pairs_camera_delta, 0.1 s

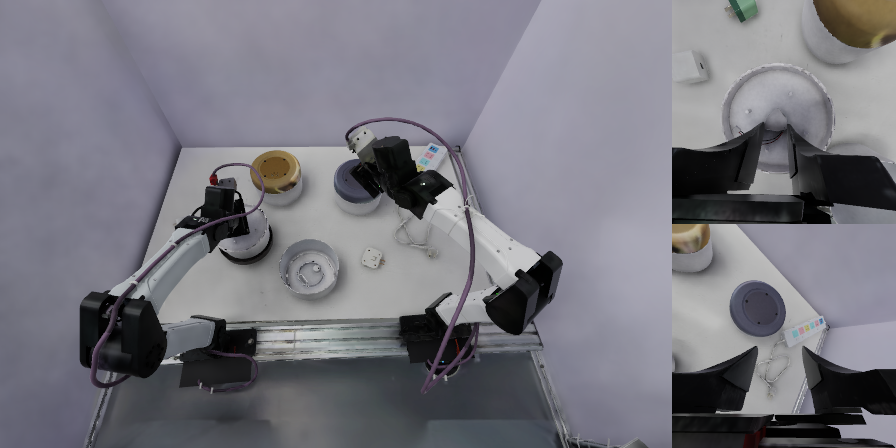R 120 -143 764, -18 -46 87, 72 -66 -20, 71. L -297 8 857, -12 -17 98, 98 -16 10, 37. Camera 857, 2 -51 -86

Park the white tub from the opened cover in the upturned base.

R: position x=+0 y=+0 z=+0 grip=-1 | L: position x=-1 y=+12 z=+11 rotation rx=-1.7 ry=-0.4 rz=+0.1 grip=+19
